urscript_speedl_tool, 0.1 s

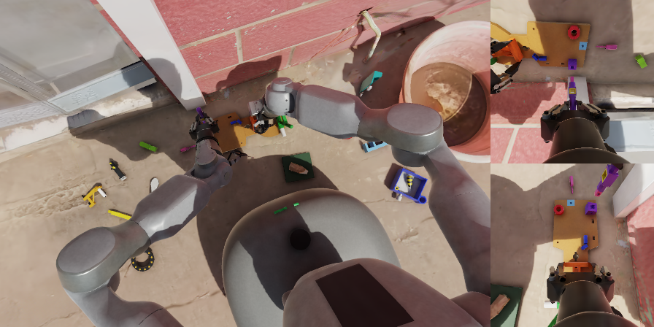R 28 1109 212, -26 96 -8, -30 0 95, 60. L -150 993 222, -21 70 68, -94 3 -33, 15. Camera 1142, 0 100 5, 100 0 0

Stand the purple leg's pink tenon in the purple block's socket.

speedl(in_tool([0.000, 0.000, 0.000, 0.00, 0.00, 0.00]), a=5) # right
rq_move(206) # right
speedl(in_tool([0.015, 0.003, 0.038, 0.04, -0.09, 0.00]), a=5) # left
rq_move(255) # left
